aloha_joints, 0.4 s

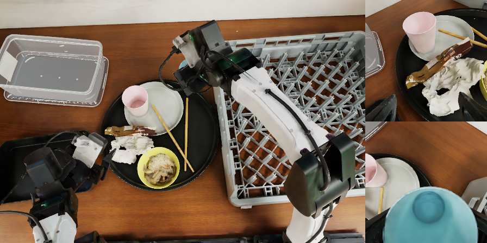R joints 27 112 100 -44 -2 -8, 446 -6 193, 47 30 -83, 59 -81 4, 75. L joints 22 53 19 -9 38 40, 270 239 125, 75 -38 -54, -53 -84 -14, 66. Camera 32 28 894, 36 -1 -93, -4 -100 -1
[0.386, 0.929, 0.335, -0.161, 0.662, 0.701, 0.71, 0.478, 1.955, 1.742, -0.775, -0.043, -0.142, 0.81]

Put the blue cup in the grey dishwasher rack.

[0.366, 1.139, 0.538, -0.328, 0.668, 1.015, 0.63, 0.364, 1.780, 1.553, -0.640, -0.024, -0.139, 0.75]
